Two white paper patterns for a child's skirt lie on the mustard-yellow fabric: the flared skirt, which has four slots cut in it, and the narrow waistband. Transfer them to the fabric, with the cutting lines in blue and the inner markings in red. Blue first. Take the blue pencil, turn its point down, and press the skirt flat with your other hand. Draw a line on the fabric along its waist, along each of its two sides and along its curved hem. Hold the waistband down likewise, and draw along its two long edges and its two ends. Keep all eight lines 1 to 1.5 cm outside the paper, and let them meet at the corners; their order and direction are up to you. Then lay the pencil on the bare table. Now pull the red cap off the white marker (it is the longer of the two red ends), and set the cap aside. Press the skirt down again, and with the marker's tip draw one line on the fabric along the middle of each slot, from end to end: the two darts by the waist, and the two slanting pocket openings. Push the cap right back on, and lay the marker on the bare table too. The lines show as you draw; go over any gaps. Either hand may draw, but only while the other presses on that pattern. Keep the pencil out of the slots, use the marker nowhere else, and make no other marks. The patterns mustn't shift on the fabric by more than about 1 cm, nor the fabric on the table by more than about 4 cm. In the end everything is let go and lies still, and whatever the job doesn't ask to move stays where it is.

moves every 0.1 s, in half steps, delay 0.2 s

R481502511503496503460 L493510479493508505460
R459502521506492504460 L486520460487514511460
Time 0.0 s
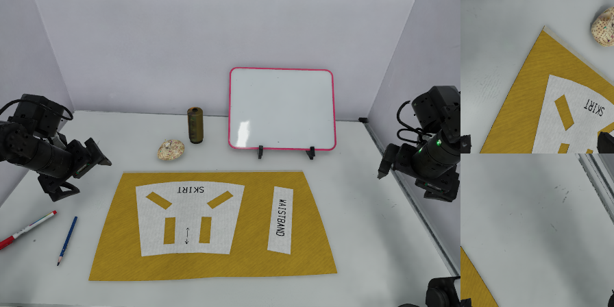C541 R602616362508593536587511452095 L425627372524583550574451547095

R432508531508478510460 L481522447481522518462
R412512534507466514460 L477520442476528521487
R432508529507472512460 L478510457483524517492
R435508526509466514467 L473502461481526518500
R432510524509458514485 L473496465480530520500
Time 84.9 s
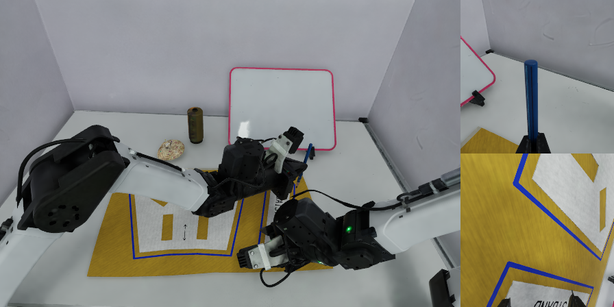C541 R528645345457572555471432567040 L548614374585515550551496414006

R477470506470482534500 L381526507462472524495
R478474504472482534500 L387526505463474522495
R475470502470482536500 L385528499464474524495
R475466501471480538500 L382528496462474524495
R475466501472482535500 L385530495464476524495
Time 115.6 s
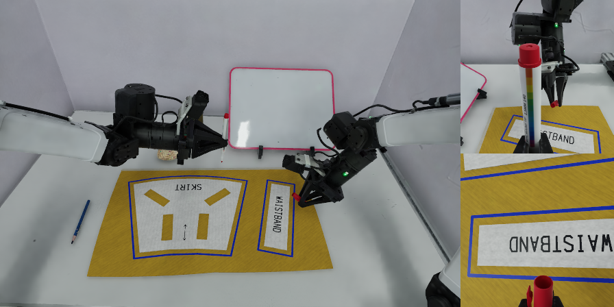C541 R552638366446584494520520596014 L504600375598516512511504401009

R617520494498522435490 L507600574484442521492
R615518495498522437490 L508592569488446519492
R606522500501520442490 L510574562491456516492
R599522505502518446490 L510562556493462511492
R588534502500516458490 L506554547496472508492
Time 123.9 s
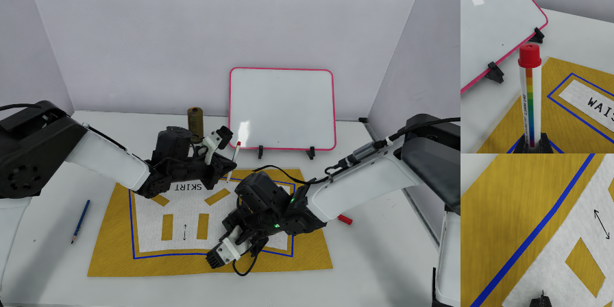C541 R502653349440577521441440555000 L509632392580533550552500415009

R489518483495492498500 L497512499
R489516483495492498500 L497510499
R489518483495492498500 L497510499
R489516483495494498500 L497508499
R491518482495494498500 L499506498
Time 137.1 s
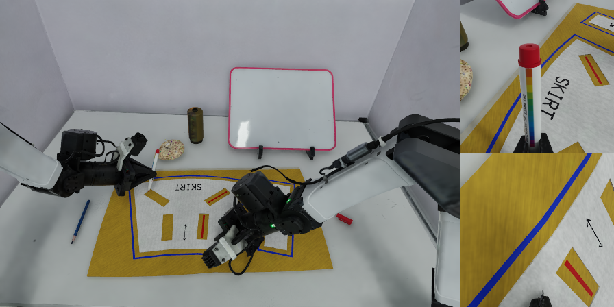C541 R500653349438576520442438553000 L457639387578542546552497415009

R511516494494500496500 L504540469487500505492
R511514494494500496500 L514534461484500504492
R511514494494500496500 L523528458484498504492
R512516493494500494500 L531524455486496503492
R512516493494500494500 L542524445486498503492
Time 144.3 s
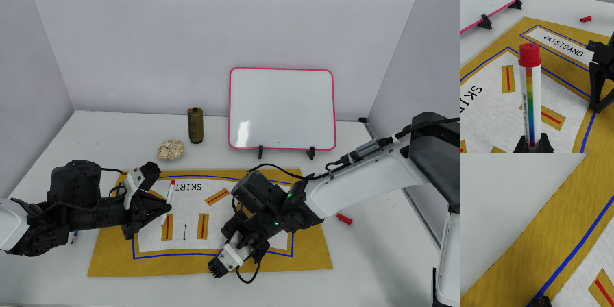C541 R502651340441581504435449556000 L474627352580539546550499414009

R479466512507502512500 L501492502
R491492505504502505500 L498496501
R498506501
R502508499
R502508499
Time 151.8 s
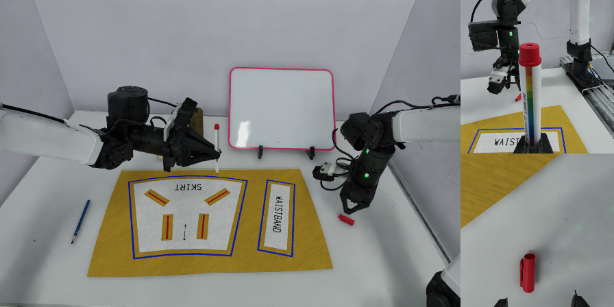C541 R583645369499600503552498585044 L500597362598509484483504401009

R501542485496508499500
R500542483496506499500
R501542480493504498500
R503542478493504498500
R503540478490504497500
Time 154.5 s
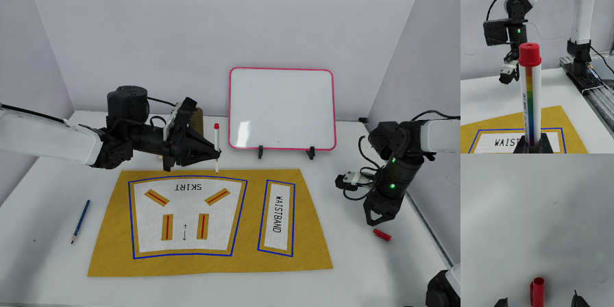C541 R596644360500600501557500582044 L500597362598509484483505402009

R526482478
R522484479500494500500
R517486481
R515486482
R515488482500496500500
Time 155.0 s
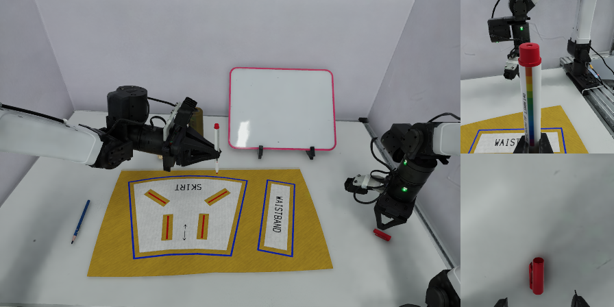C541 R601643357500600500557500582044 L500597362598509484483505401009

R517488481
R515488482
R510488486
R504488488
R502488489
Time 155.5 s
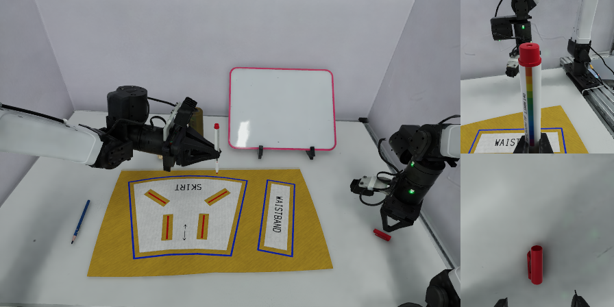C541 R603643356500600501557500582044 L500597362598509484483505401009

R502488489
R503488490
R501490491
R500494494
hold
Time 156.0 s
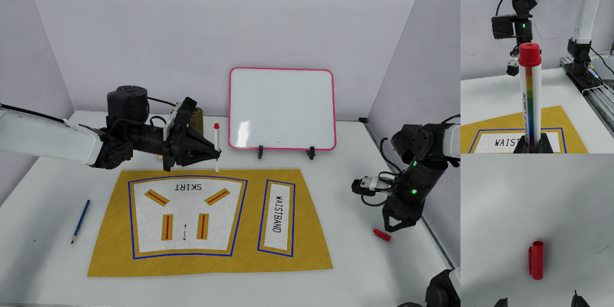C541 R603642355500600501556499583044 L500597362598509484483505401009

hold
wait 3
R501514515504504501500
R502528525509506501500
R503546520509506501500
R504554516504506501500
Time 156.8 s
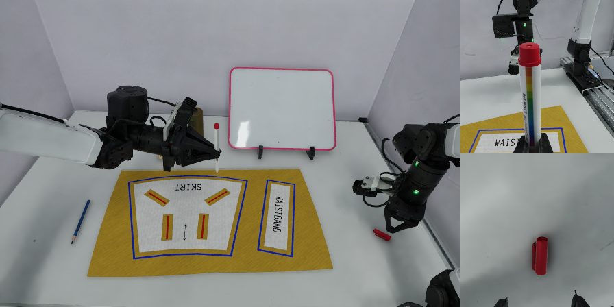C541 R603641354500600500555500583044 L500597362598509484483505401009

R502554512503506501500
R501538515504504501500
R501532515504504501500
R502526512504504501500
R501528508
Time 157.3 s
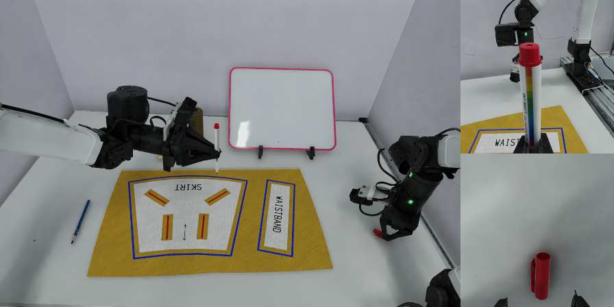C541 R604649354500600501556500583044 L500597362598509484483505401009

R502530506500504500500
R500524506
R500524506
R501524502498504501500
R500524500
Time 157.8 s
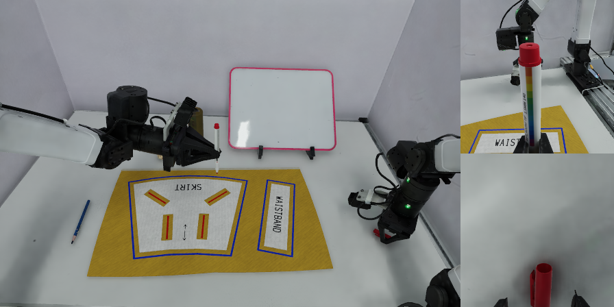C541 R604652354500600501556500583044 L500597362598509484483505401009

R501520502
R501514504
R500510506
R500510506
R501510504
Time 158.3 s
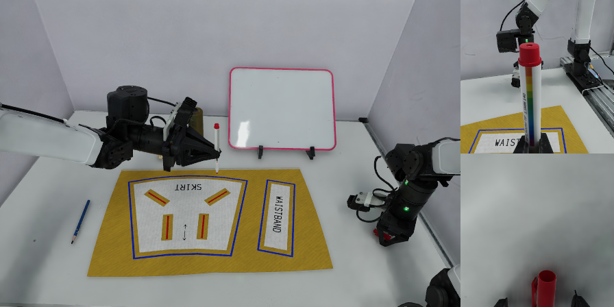C541 R604654354500600500556500583044 L500597362598509484483505401009

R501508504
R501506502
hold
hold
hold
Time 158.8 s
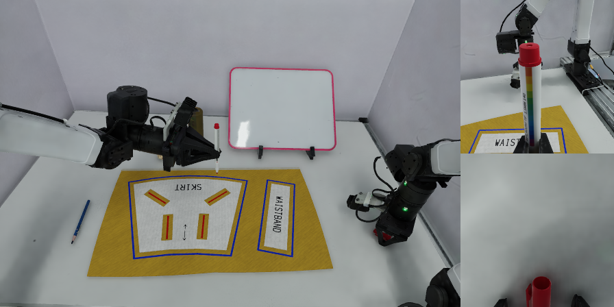C541 R604655355500600500557500582044 L500597362598509484483505401009

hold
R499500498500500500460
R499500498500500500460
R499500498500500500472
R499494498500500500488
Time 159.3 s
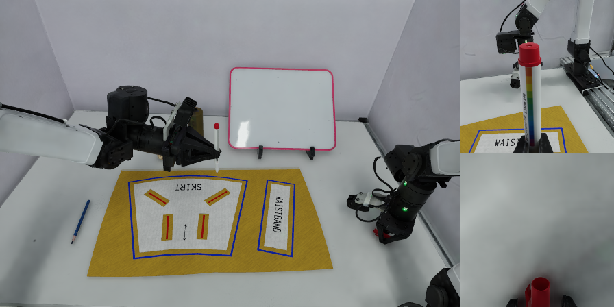C541 R604655354500600500557500582022 L500597362598509484483505401009

R498494501500500500488
R498494501500500500488
R497476486494500502490
R494460472488502502490
R472428487495498510490
R450396514506496517490
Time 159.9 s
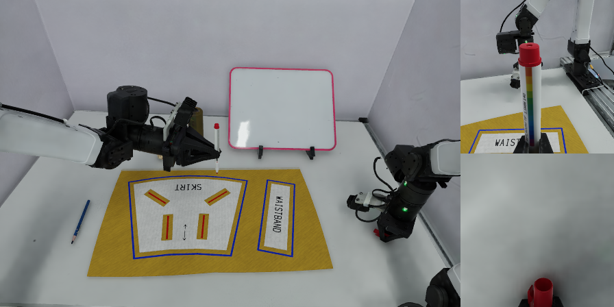C541 R604655353500600497558502581014 L500597362598509484483505401009

R424396536515488529490
R401414533515482537490
R407444514507482538490
R402458506505480543490
R397456516509480548490
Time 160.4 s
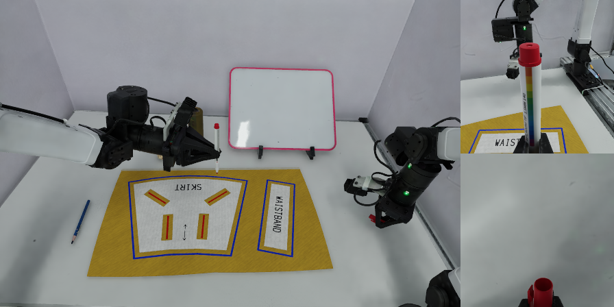C541 R596643356490600501555504584014 L500597362598509484483505401009

R414458520510482541490
R407456525513480547490
R400456530514478550490
R413460529515480541490
R403460531517476547490
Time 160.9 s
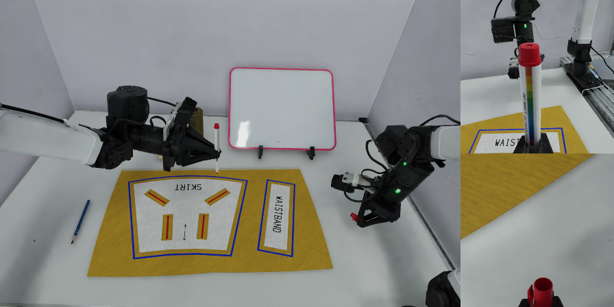C541 R583641355470596499547516587014 L500597362598509484483505401009

R396458531518474551490
R411460530516478543490
R404458528517476547490
R396454529516474551490
R410454528518478544490
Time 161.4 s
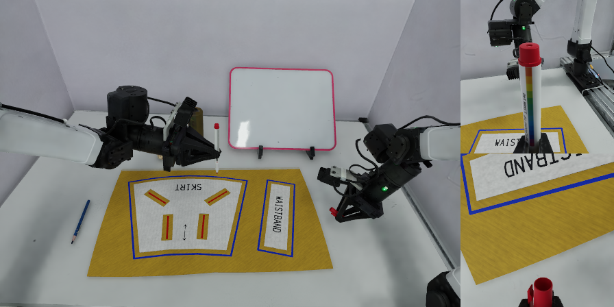C541 R569639357450587498534522591014 L500597362598509484483505401009

R402454529518476549490
R396448531520474555490
R412452527517478547490
R403448526516476551490
R397442527518476557490
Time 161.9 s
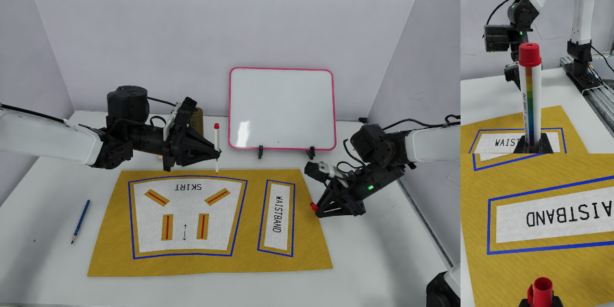C541 R557638359435576495521525595014 L500597362598509484483505401009

R409444524518478549490
R403442524517478553490
R399438526518476555490
R413440523516480550490
R404438522517476553490
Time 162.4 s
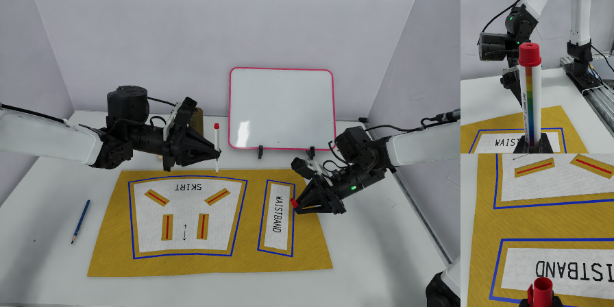C541 R545636360421561491507524597014 L500597362598509484483505401009

R400430523518476557490
R414434520516478551490
R407432519517476553490
R403424520518474557490
R417428517518476551490
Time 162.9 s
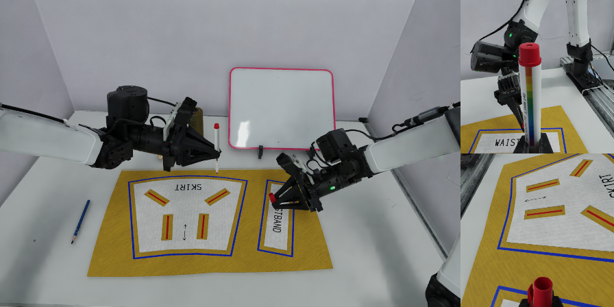C541 R531635363410541485493521597014 L500597362598509484483505401009

R412428510518474551490
R413424506517472553490
R406430504515472554490
R406438498514472550490
R416440496513476542490
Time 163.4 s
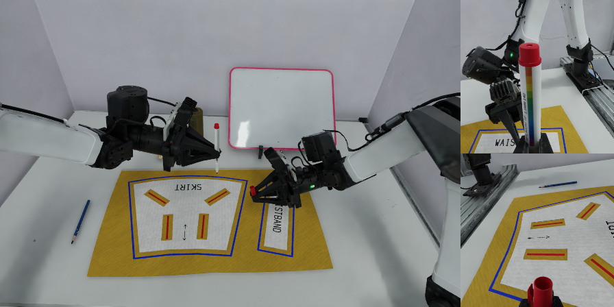C541 R516632365405521477480517597014 L500597362598509484483505401009

R427436497515478537490
R435436498515482531490
R442436493515484524490
R445438488513486519490
R454440485514488516490
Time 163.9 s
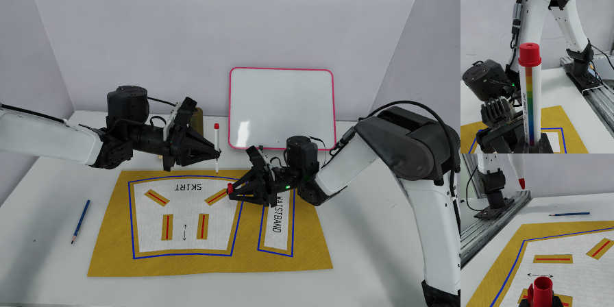C541 R505630365405507470471514595014 L500597362598509484483505401009

R461442486514490514490
R473456491513494512490
R480462497512496510490
R483462500514496510490
R483464500514496510490
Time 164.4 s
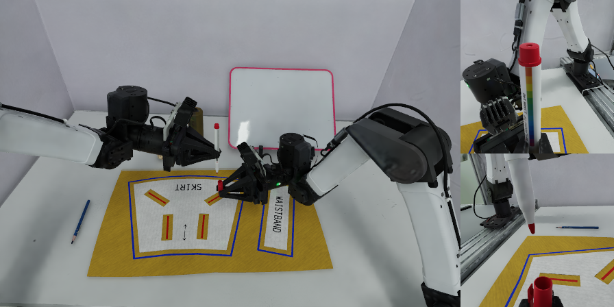C541 R500626362406503466466512593014 L500597362598509484483505401009

R483464500514496510490
R484464502512498510490
R485468499512498509490
R491476499509498507490
R497484499506500504490
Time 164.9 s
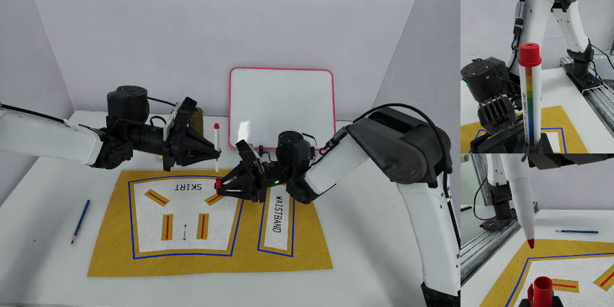C541 R498623363406502465465509593014 L500597362598509484483505401009

R501486502506500504490
R501490502
R503490501
R503492501
R503492501
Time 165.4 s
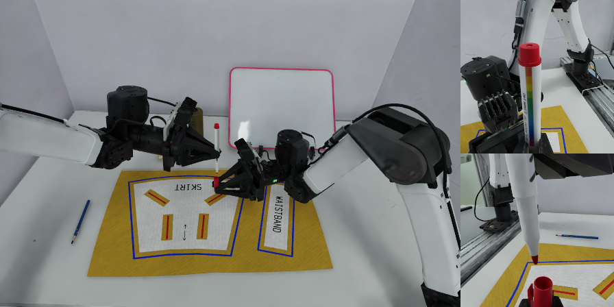C541 R498623362407502464464507593014 L500597362598509484483505401009

R501494502
R501496502
hold
hold
hold
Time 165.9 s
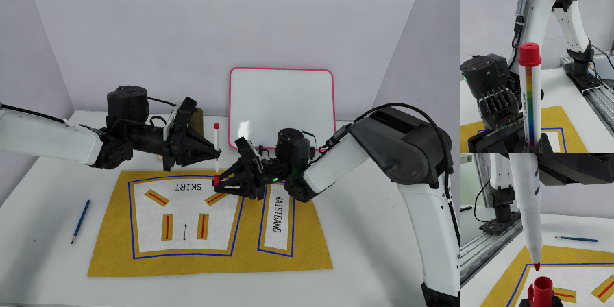C541 R498621362407501464464505593014 L500597362598509484483505401009

R504500499
R506500498
R506502498
R506502498
R506506498
R503508497
R503508497
R503508497
R506508498
R505508496
R503508497
R501504497
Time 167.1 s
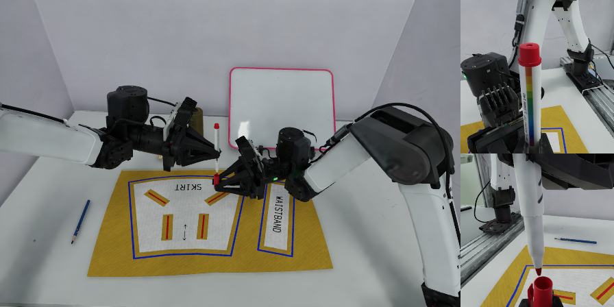C541 R498621362407501464464504593014 L500597362598509484483505401009

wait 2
R500498500 L501502502
R500496500 L501506502498500501492
R500492500 L501510502
R500488500501500502490 L501514504496500501492
R500488500 L501516504
R500490500501500502490 L501518504
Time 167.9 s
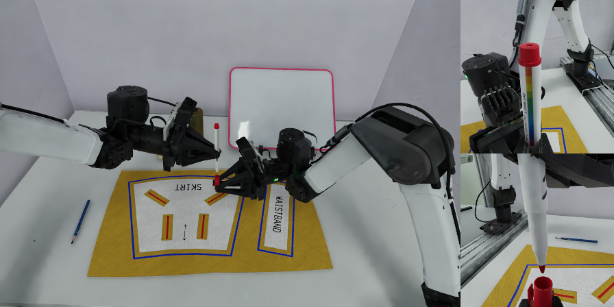C541 R498621362407501464464504593014 L500597362598509484483505401009

R500494500 L501518504
R500494500 L501520504494500502492
R500496500 L501520504495500504492
L501520504495500504492
L501520504495500504492
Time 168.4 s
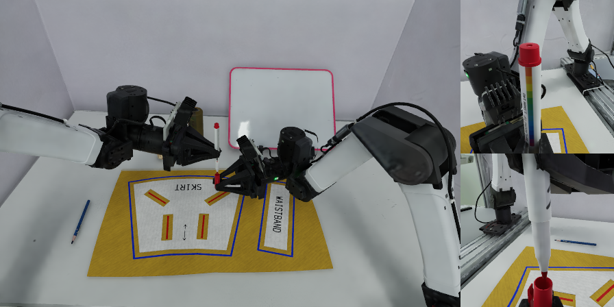C541 R498620362407500464464503593014 L500597362598508484483506402009

L501520504493500505492
L501520504493500505492
L501518504494500502492
L501512502
hold
hold
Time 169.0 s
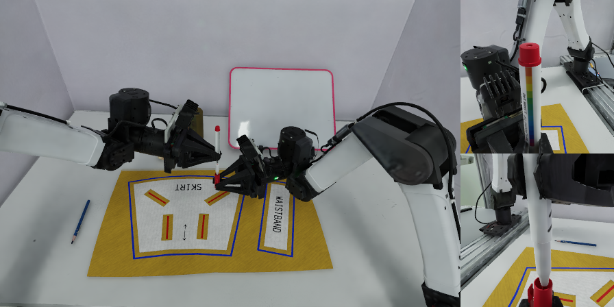C541 R498619362407500464464503593014 L500599362598509484483503401009

L500494500
L500496500
L500496500
L500496500
L500496500
L499498498
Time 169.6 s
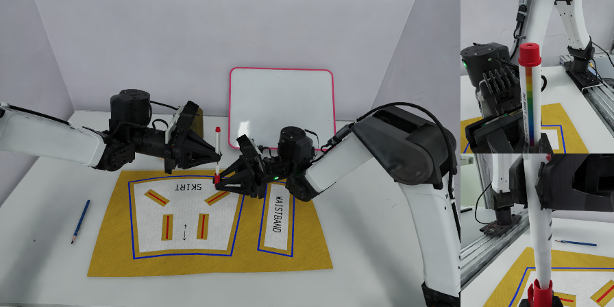C541 R498619362407500464464503593014 L500599363598509484483503401009

hold
hold
hold
R500494500 L500504500499500503492
R500490500503500501490 L501508502
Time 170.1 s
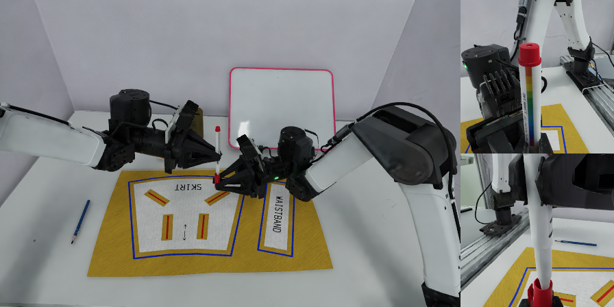C541 R498619362407500464464503593014 L500599363598509484484503401009

R500486500 L501514502497500503492
R502484499504500501490 L501518502495500504492
R502484499503500501490 L501524504493500505492
R502486499503500501490 L502528506493500505492
R499490498503500503490 L500530506492498503492
R499486498506500504490 L498534507490498502492
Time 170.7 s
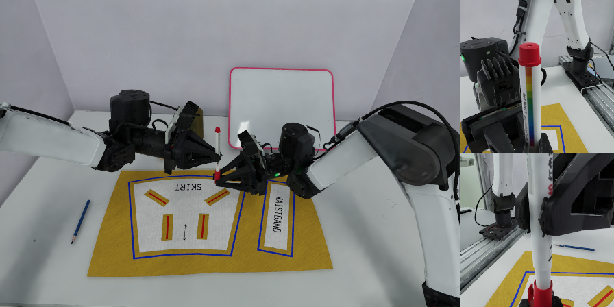C541 R498616362406500465465501594014 L500600362598509483483502402009

R498482501508500505490 L498534507489498500492
R498480501508500505490 L496536506489498500492
R498476501509500507490 L498536505489498506492
R498472501512500509490 L499538504490496512492
R498470501512500509490 L501540504490496519492
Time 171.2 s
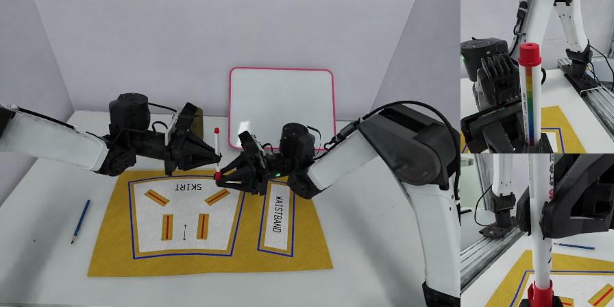C541 R498616362406500465465502594014 L500600363598506483482501402009

R498466501514500510490 L503542503489496523492
R498464501515500512490 L503544503491496527492
R498460501515500512490 L503542501491496527492
R498452501518498515490 L498544501487496522492
R498446501521498516490 L496552501483494517492
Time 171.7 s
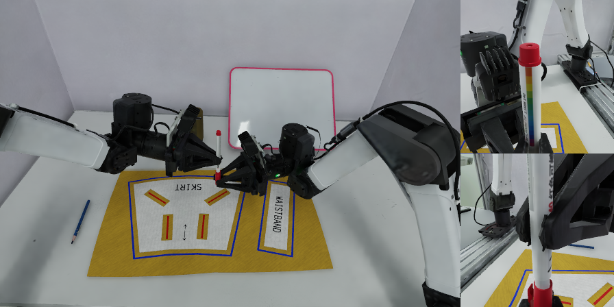C541 R498617362406500465465502594014 L501602363598510482482501402009

R498436501523498517490 L494562500478492516492
R498426501527498522490 L492572501474492516492
R499416503530498525490 L491582499470492517492
R498406501533498526490 L491592499467492520492
R498400501536500530490 L489598498464492524492
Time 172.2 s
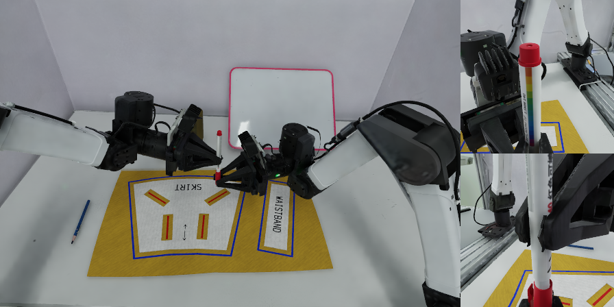C541 R498616362406500465465501594014 L501602362598510482482501402009

R498394501539500531490 L489606498461492527492
R499394503537500531490 L489606498461492529492
R499396503537500531490 L489606498461492529492
R499396503537500531490 L489606498463492528492
R497396503537500531490 L489606498461492529492
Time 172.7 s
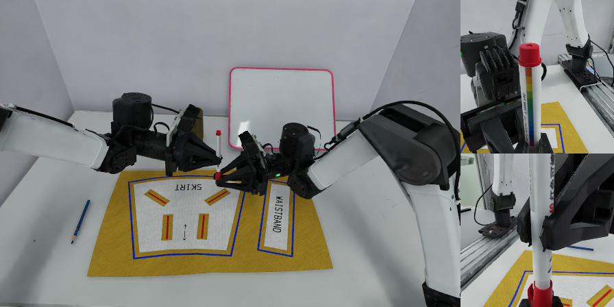C541 R498616362406500465465500594014 L501602362598509482482501402009

R497412503532500525490 L491590499468494524492
R497428503526500520490 L494574500473494520492
R497442503521500516490 L494562502478496516492
R497454503516500514490 L497552503482496515492
R497464503512500510490 L497544503483496512492
R497464503512500510490 L498546505483496512492
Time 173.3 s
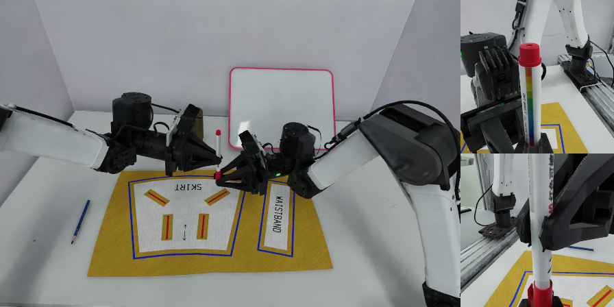C541 R498616362406500465465500594014 L501601362598509482482502402009

R498470501512500509490 L498538505485496512492
R498476501509500507490 L498532505489496510492
R498482501506500504490 L498528507490496508492
R498488501503500503490 L498522507492496507492
R498494501503500501490 L498516507494496506492
R498498501500500500490 L500512506496498506492
L500514506496496506492
L500512506496496506492
L498512507496496506492
L498512507496496506492
L500514506496496506492
L500514506496498506492
L500512506496498506492
L499512504495498504492
L499512504495498504492
L499510503
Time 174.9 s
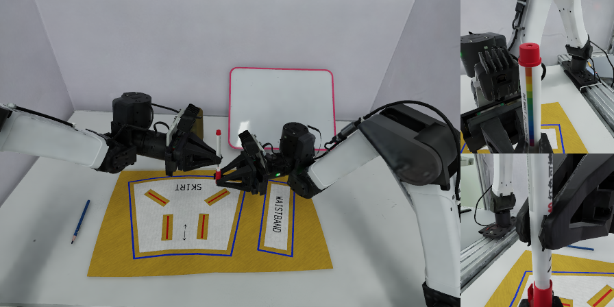C541 R498616362406500465465501594014 L501601362598509482482501402009

L499510503
L499510503
L499510503
R500496500 L499508503
R500496500 L499508503
